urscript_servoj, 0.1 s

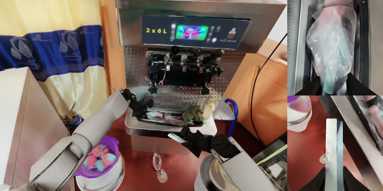R joints 3 -33 18 114 12 -44 43, 501 -149 50, 48 44 -76, 81 -55 19, 25. L joints 44 20 -48 -56 -10 7 71, 698 39 9, -1 -58 -81, -99 10 -6, 32. Torso joints -380. Base. Camera 157 60 712, 72 0 -70, 0 -100 1
servoj([0.0598, -0.5778, 0.3080, 1.9870, 0.2110, -0.7753, 0.7570]) # right
rq_move(184) # right
servoj([0.7715, 0.3435, -0.8318, -0.9716, -0.1710, 0.1189, 1.2323]) # left
rq_move(164) # left
set_torso([-0.380])
set_base([0.000, 0.000, 0.0000])

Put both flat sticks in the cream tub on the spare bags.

servoj([0.0771, -0.5752, 0.2939, 1.9908, 0.2078, -0.7768, 0.7549]) # right
rq_move(193) # right
servoj([0.7725, 0.3350, -0.8362, -0.9565, -0.1750, 0.1074, 1.2265]) # left
rq_move(174) # left
set_base([0.000, 0.000, 0.0002])
